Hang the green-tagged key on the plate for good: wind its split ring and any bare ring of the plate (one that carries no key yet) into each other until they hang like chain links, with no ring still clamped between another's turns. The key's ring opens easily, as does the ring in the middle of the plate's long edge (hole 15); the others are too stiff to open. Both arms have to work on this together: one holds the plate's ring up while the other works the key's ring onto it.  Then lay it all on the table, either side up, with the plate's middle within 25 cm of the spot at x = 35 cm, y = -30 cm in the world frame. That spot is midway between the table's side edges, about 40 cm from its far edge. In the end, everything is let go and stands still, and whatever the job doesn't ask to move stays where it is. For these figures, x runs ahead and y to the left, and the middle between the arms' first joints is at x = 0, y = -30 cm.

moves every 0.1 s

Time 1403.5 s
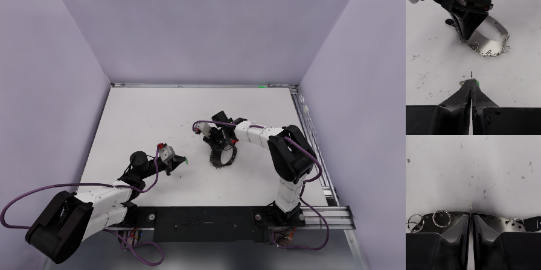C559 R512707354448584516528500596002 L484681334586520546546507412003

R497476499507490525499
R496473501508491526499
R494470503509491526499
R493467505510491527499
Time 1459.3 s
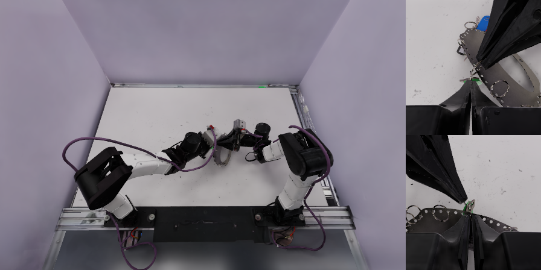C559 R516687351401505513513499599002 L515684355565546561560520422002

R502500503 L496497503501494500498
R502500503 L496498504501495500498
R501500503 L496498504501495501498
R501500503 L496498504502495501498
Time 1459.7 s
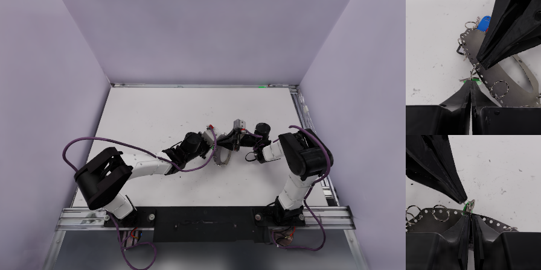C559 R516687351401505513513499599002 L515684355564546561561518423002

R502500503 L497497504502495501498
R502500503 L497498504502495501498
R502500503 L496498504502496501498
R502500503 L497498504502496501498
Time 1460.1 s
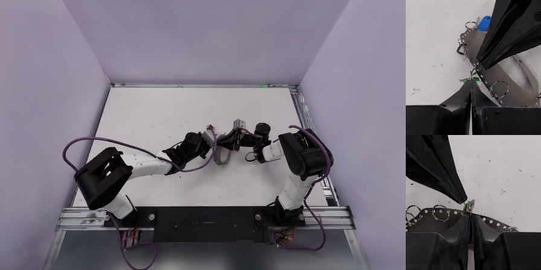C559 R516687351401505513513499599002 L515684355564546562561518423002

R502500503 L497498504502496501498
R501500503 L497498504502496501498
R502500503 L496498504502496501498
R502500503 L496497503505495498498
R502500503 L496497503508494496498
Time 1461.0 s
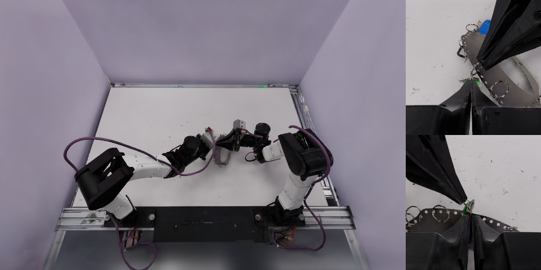C559 R516687350401505512512499599002 L514684354564541565563519425002

R502500505 L497497505503496500498
R503500505 L497497505503496500498
R503500505 L497497506503496500498
R502500505 L498497506503496500498
R502500505 L497497506503496500498
R502500505 L498497506503496500498
R503500505 L497497506503496500498
R502500505 L497497506503496500498
R502500505 L498497506503496500498
R503500505 L497497505506495497498
R503500505 L497497505509494494498
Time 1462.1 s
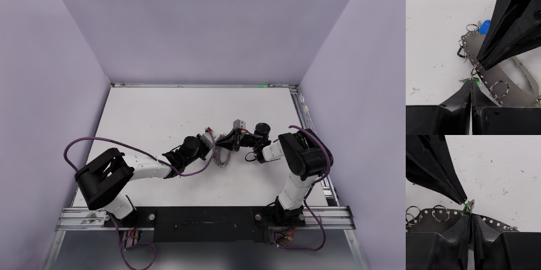C559 R516687350401505512512499599002 L514684354564540565564519425002

R503500505 L497497505509494494498
R503500506501503500499 L498496507507494496498
R504500508501504500499 L499497508506495498498
R504500508501504500499 L499497508505495498498
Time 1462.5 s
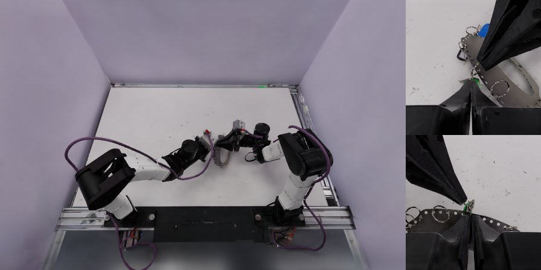C559 R516687350401505511511499599002 L514684353565537567565519427002

R504500508501504500499 L499497509505495498498
R504500508501504500499 L499497509505495498498
R504500508501504500499 L499497509505495498498
R504500508501504500499 L499497509505495499498
R504500508501504500499 L499497509505495499498
R504500508501504500499 L499497509505495499498
R504500508501504500499 L499497509505495498498
R504500508501504500499 L499497509504495498498
R504500508501504500499 L499497509504495498498
R504500508501504500499 L499497508507494496498
R504500508501504500499 L499497508510493493498
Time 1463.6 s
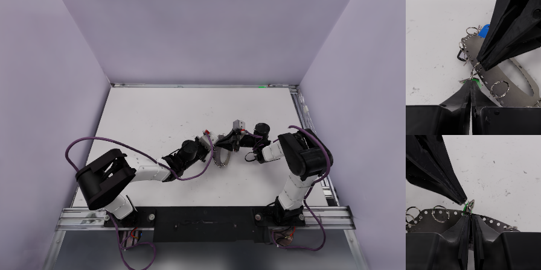C559 R516687350401505511511499599002 L514684353564535568566519427002

R504500508501504500499 L499497508510493494498
R504500508501504500499 L499496508509494495498
R504500508501504500499 L499496508506495497498
R504500508501504500499 L499496508505495498498
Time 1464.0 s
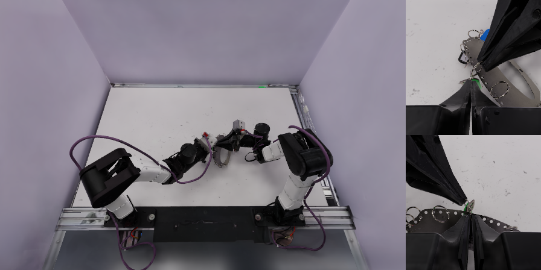C559 R516687350401505511511499599002 L514684353564530570568520429002

R504500508501504500499 L499496508505495498498
R504500508501504500499 L499496508505495498498
R504500508501504500499 L499496508505496498498
R504500508501504500499 L499496508505496498498
R504500508501504500499 L499496508505496498498
R504501508501504500499 L499496508505496498498
R504500508501504500499 L499497508505496498498
R504500508501504500499 L499496508505496498498
R504500508501504500499 L499496508505496498498
R504500508501504500499 L500496508508494496498
R504500508501504500499 L500496508511493493498
R504500508501504500499 L500495508511493493498
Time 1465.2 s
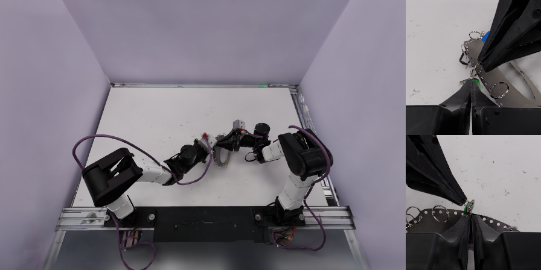C559 R516687350401505511511499599002 L514684353564527572570520431002

R504500507501504500499 L499495507509494495498
R503500506501503500499 L499494507507496497498
R503500506501503500499 L499495506506496498498
R503500506501503500499 L499495506506496498498
R503500506501503500499 L499495506506496498498
R503500506501503500499 L499495506506496498498
R503500506501503500499 L499495506506496498498
R503500506501503500499 L499495506506496498498
R503500506501503500499 L499495506506496498498
R503500506501503500499 L499495507506496498498
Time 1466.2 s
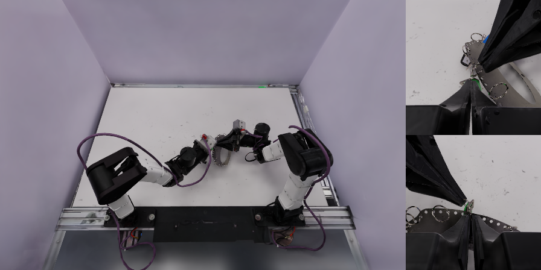C559 R516687350401505512512499599002 L514684353563524574571520433002

R503500506501503500499 L499495506506497498498
R503500506501503500499 L499495506506497498498
R503500506501503500499 L499494506509495496498
R503500506501503500499 L499494506512494494498
R503500506501503500499 L499494506512494494498
R503500506501503500499 L499493506510495495498
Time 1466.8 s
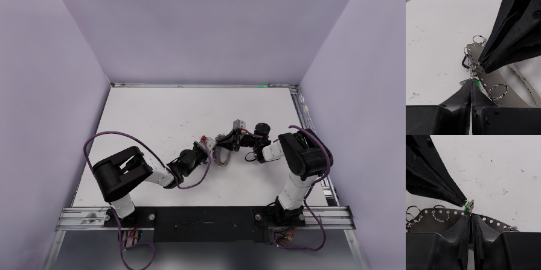C559 R516687350401505512512499599002 L514684353562519576573520435002

R503499505 L498493505508496497498
R502500505 L498493505507496498498
R502499505 L498493505507496498498
R502500505 L498493505507496498498
R502500505 L498493505507497498498
R502499505 L498493505506497498498
R502499505 L498493505506497498498
R502500505 L498494505506497498498
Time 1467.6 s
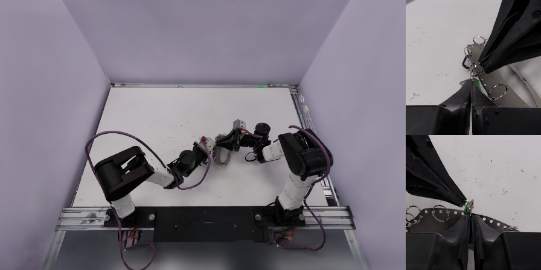C559 R516687350401505512512499599002 L514684353562518576573521435002

R502500505 L499493505506497498498
R502499504 L499493505506497498498
R502500504 L498493505506497498498
R502499504 L499493504505497498498
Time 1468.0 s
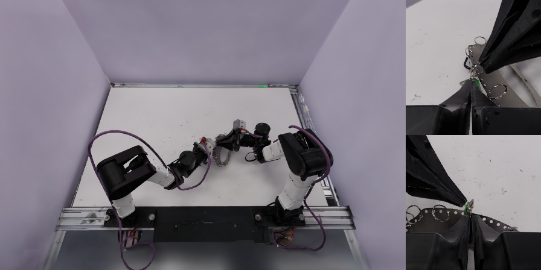C559 R516687351401505513513499599002 L514684354562516577574522436002

R502499503 L498493504504497498498
R502499503 L498493503503498498498
R502499503 L499493503502498497498
R502499503 L499493503502498497498
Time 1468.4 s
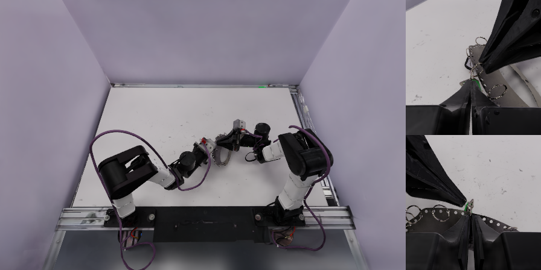C559 R516687351401505513513499599002 L514684354561515577574523437002

R502499503 L498493503502498497498
R502499503 L499493503505497495498
R502499503 L499492503508496493498
R502499503 L499492503508496494498
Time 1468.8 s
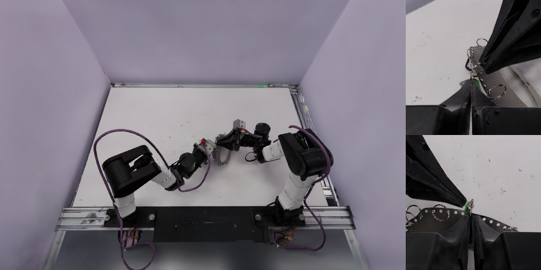C559 R516687351401505514514499599002 L514684354561511579575523439002

R502499502 L499492502506497495498
R502499502 L498492502504498497498
R502499502 L498492502503498497498
R502499502 L499492502502498497498
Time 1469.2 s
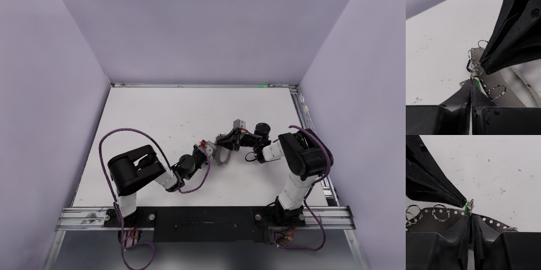C559 R516687351401505514514499599002 L514684354560509580576524440002

R502499502 L499492502502498497498
R502499502 L499492502502498497498
R501499502 L499492502502499497498
R501499502 L499492502502499497498
R502499502 L499492502502499497498
R502499502 L499492502502499497498
R502499502 L499492502502499497498
R502499502 L499492502502499497498
R502499502 L499492502505497495498
R502499502 L499491502509496493498
R502499502 L499491502508496493498
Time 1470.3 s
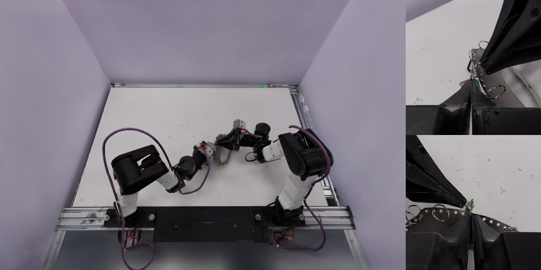C559 R516688351401506514514499599002 L514685354559506581577525442002

R501499502 L499489502507497494498
R501497502 L498487502505498494498
R501496502503500501499 L498486502505499494498
R501496502503500501499 L498486502505499493498
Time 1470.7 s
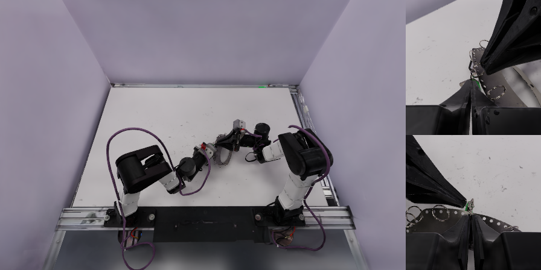C559 R516688351401506514514501599002 L514686354558505581578526442002

R501495502503500501499 L498486502505499493498
R501496502503500501499 L498486502504499493498
R501496502503500501499 L498486502504499493498
R501496502503500501499 L498486502504499493498
R501495502503500501499 L498486502504499493498
R501496502503500501499 L498486502504499493498
R501496502 L499486502504499493498
R501496502503500501499 L498486502504498493498
R501496502 L499487501504496493498
R501496502503500501499 L499487500504493493498
R501496502 L499487500504493493498
R501495503503501501499 L499487501504494494498
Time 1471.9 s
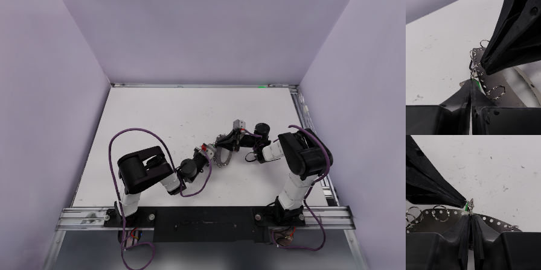C559 R516688351401506513513501599002 L514686353556505583579526445002

R501495504503501501499 L499486502504496494498
R501495504503501501499 L499486503504497494498
R501495504503501501499 L499486503504497494498
R501495504503501501499 L499486503504497494498
R501495504503501501499 L499486503504497494498
R501495504503501501499 L499486503504497494498
R501495504503501501499 L499486503504497494498
R501495504503501501499 L499486503504497494498
R501495504503501501499 L499486503504498494498
R501495504503501501499 L499486503504498494498
R501495504503501501499 L499486503504498494498
R501495504503501501499 L499487502504495494498
R501495504503501501499 L500488501504492494498
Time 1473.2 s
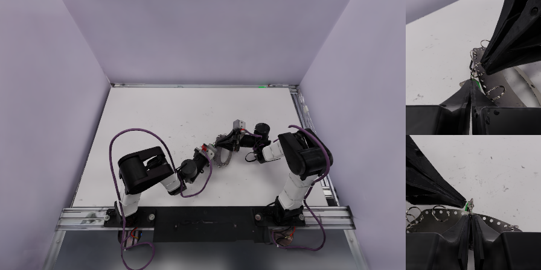C559 R516688351401506513513501599002 L514686353555505584580526446002

R501495504503501501499 L499488501504492494498
R501495504503502501499 L499487501504493494498
R501494505504502501499 L499487502504496494498
R501494505504502501499 L499487502504496494498
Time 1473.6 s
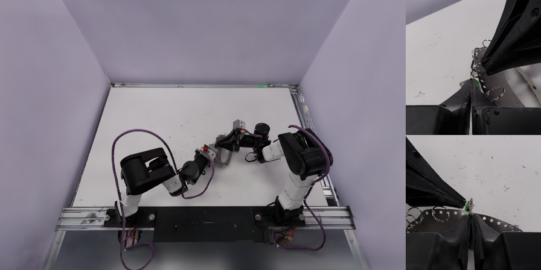C559 R516689350401506513513501599002 L514686353551504586582526449002

R501495505504502501499 L499487502504497494498
R501494505504502501499 L499487502504497494498
R501494505504502501499 L499487502504497494498
R501495505504502501499 L499487502504497494498
R501494505504502501499 L499487502504497494498
R501494505504502501499 L499487502504497494498
R501494505504502501499 L499487502504497494498
R501494505504502501499 L499487502504497494498
R501494505504502501499 L499487502504497494498
R501494505504502501499 L500488501504494494498
R501494505504502501499 L500488500504491494498
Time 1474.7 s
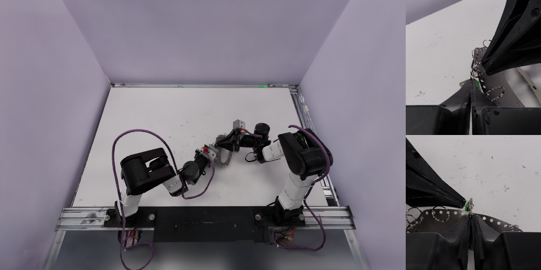C559 R516689350401506513513501599002 L514686353550504587583527451002

R501494505504502501499 L499488500504491494498
R501494505504502501499 L498488501503493494498
R501494505504502501499 L498488502503496494498
R501494505504502501499 L499488501503497494498
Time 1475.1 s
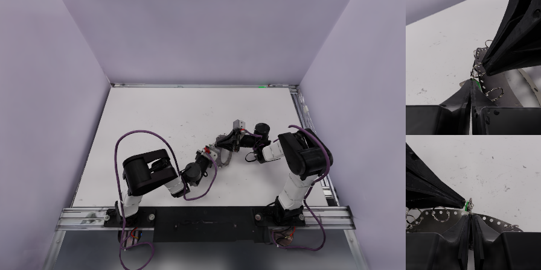C559 R516689350401506512512502599002 L514686352546504588585527454002

R501494506504502501499 L499489501503497494498
R501495505504502501499 L499488501503497494498
R501495506504502501499 L499488501503497494498
R501494506504502501499 L499488501503497494498
R501495506504502501499 L499489501503497494498
R501494506504502501499 L499489501503497494498
R501494506504502501499 L499488501503497494498
R501494506504502501499 L499488501503497494498
R501494506504502501499 L499488501503497494498
R501494506504502501499 L499488500503495494498
R501494506504502501499 L500487499503494494498
R501494506504502501499 L499487499503494494498
R501494506504502501499 L498487501503495494498
R501495506504503501499 L498487502503495494498
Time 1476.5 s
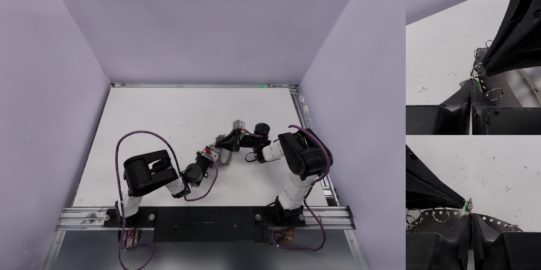C559 R516688350401506512512502599002 L514686352545504589586527456002

R502495507504503501499 L499487501503496494498
R502495507504503501499 L499487501503496494498
R501495507504503501499 L499488501503497494498
R501495507504503501499 L499487501503497494498
R501495507504503501499 L500487501503497494498
R502495507504503501499 L500487501503497494498
R502495507504503501499 L500487501503497494498
R501495507504503501499 L500488501503497494498
R501495507504503501499 L499488501503497494498
R502495507504503501499 L500487501503497494498
R502495507504503501499 L500487500503495494498
R501495507504503501499 L500487499503494494498
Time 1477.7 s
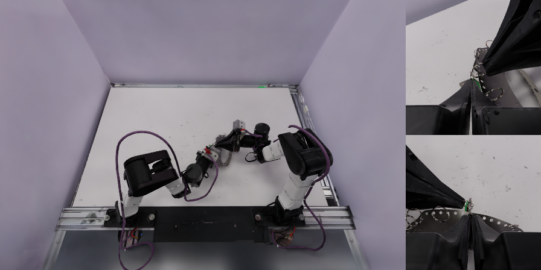C559 R516688350401506512512502599002 L514686352544504590586527457002

R501495507504503501499 L500486499503494494498
R502495507504503501499 L498487501503494494498
R502495507504503501499 L498487502503495494498
R502495507504503501499 L498487502503496494498
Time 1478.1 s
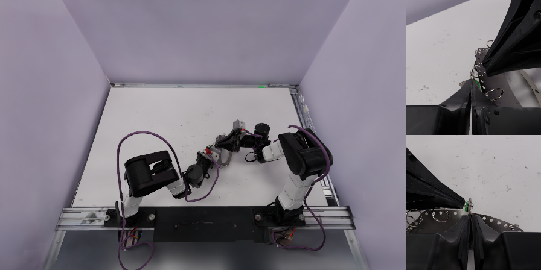C559 R516688350401506511511502599002 L514686352542503591587527459002

R502495508504503501499 L499487502503496494498
R502495507504503501499 L499487501503496494498
R502495508504503501499 L499487501503496494498
R502495508504503501499 L499487501503496494498
R502495508504503501499 L499487501503496494498
R502495507504503501499 L499487501503496494498
R501495507504503501499 L499487501503496495498
R502495508504503501499 L499487501503496494498
R502495507504503501499 L499487501503496494498
R502495508504503501499 L499486501503495494498
R501495507504503501499 L500486500503494494498
R502495508504503501499 L499486500503494494498
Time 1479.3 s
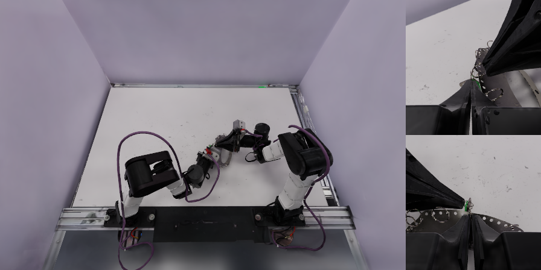C559 R516688350401506511511502599002 L514685352541503591587527460002

R502495508504503501499 L499486501503494494498
R502495508505503501499 L499486501503495494498
R502495508505504501499 L499486501503495494498
R502495508504504501499 L499486501503496494498
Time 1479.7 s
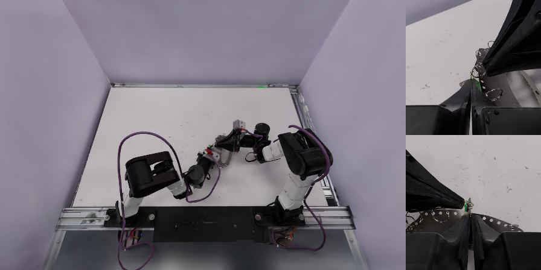C559 R516688350401506511511502599002 L514685352540503592588528461002

R502496508504504501499 L499487501503496494498
R502496508504504501499 L499487501503496494498
R502496508504504501499 L499487501503496494498
R502496508504504501499 L499487501503496494498
R502496508504504501499 L499487501503496494498
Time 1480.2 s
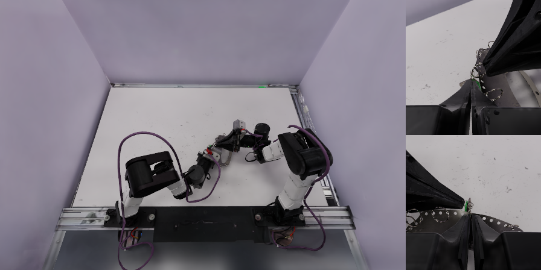C559 R516688350401505511511502599002 L514685352540503592588528461002

R502496508504504501499 L499487501503496494498
R502496508504504500499 L499487501502496494498
R502496508504504500499 L499487501502496494498
R502496508504504500499 L499487501502496494498
R502496508504504500499 L499487501502496494498
R502496508504504500499 L500487500502495494498
R502496508504504500499 L500486499503493494498
R502496508504504500499 L500486499503493494498
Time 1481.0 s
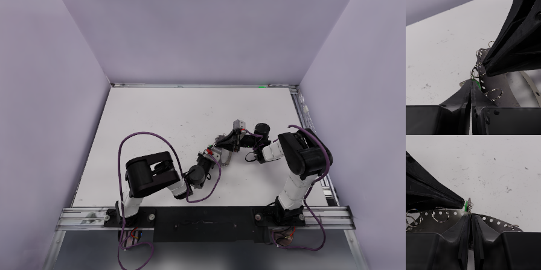C559 R516688350401505511511502599002 L514685352538503592589528463002

R502496508504504500499 L500486499503494494498
R502496508504504500499 L500487499502496494498
R502496508504504500499 L500486500502496494498
R502496508504504500499 L500487500502497494498
R502496508504504500499 L500487500502497494498
R502496508504504500499 L500487500502497494498
R502496508504504500499 L500487500502497494498
R502496508504504500499 L500487500502497494498
R502496508504504500499 L500487500502497494498
R502496508504504500499 L500487500502497494498
R502496508504504500499 L500487500502497494498
R502496508504504500499 L500486500502497494498
R502496508504504500499 L501487499502497494498
R502496508504504500499 L502487499502497494498
R502496508504504500499 L502487499502497494498
R502496508504504500499 L502487499502497494498
R502496508504504500499 L502487499502497494498
R502496508504504500499 L502487499502497494498
R502496508504504500499 L502487499502497494498
R502496508504504500499 L502487499502497494498
R502496508504504500499 L502487499502497494498
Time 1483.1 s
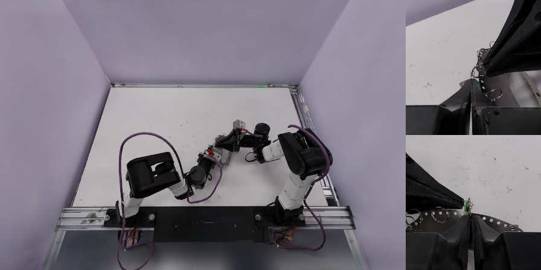C559 R516688349401505511511502599002 L514685352536503593589528464002

R502496508504504500499 L502487499502497494498
R502496508504504500499 L501487499502497494498
R502496508504504500499 L502487500502497494498
R502496508504504500499 L502487499502497494498
R502496508504504500499 L502487499502497494498
R502496508504504500499 L502487499502497494498
R502496508504504500499 L503487499502497494498
R502496508504504500499 L504487499503497494498
R502496508504504500499 L503487499502497494498
R502496508504504500499 L503487499503497494498
R502496508504504500499 L503487499502498494498
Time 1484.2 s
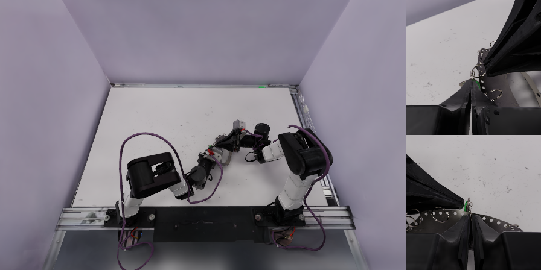C559 R516688349401505511511502599002 L514685351535503593589528465002

R502496508504504500499 L503487499502498494498
R502496508504504500499 L503487499502498494498
R502496508504504500499 L503487499502498494498
R502496508504504500499 L503487499502498494498
R502496508504504500499 L503487499502498494498
R502496508504504500499 L503487499502498494498
R502496508504504500499 L503487499502498494498
R502496508504504500499 L504487499502498494498
R502496508504504500499 L504487499502498494498
R502496508504504500499 L503487499502498494498
R502496508504504500499 L504488499502498494498
R502496508504504500499 L505488499502498494498
R502496508504504500499 L505488499502498494498
R502496508504504500499 L505488499502498494498
R502496508504504500499 L505488499502498494498
R502496508504504500499 L505488499502499494498
R502496508504504500499 L505488499502499494498
R502496508504504500499 L505488499502499494498
R502496508504504500499 L505488499502499494498
R502496508504504500499 L505488499502499494498
R502496508504504500499 L505488499502499494498
R502496508504504500499 L505488499502499494498
R502496508504504500499 L505488499502499494498
R502496508504504500499 L505488499502499494498
R502496508504504500499 L505488499502499494498
R502496508504504500499 L506488499502499494498
R502496508504504500499 L507488498502499494498
R502496508504504500499 L507488498502499494498
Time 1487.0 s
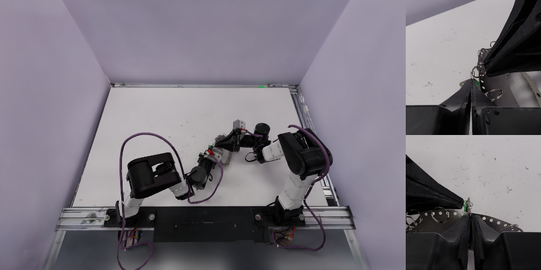C559 R516688349401505511511502599002 L514685351535503594590528466002

R502496508504504500499 L507488498502499494498
R502496508504504500499 L507488498502499494498
R502496508504504500499 L507488498502499494498
R502496508504504500499 L507488498502499494498
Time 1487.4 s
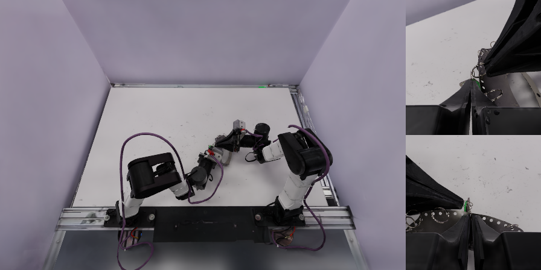C559 R516688349401505511511502599002 L514685351534503594590528466002

R502496508504504500499 L507488498502499494498
R502496508504504500499 L507488498502500494498
R502496508504504500499 L507488499502500494498
R502496508504504500499 L507488498502500494498
R502496508504504500499 L507488498502500494498
R502496508504504500499 L507488498502500494498
R502496508504504500499 L507488499502500494498
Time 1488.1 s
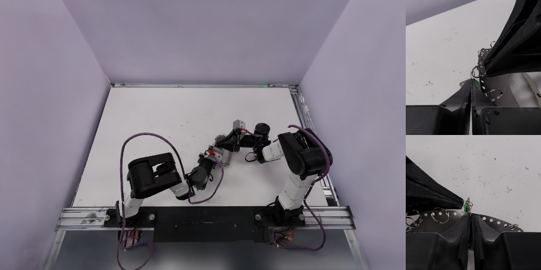C559 R516688349401505511511502599002 L514685351534503594590528467002

R502496508504504500499 L507488499503500494498
R502496508504504500499 L507488499503500494498
R502496508504504500499 L507488499503501494498
R502496508504504500499 L506488498502501494498
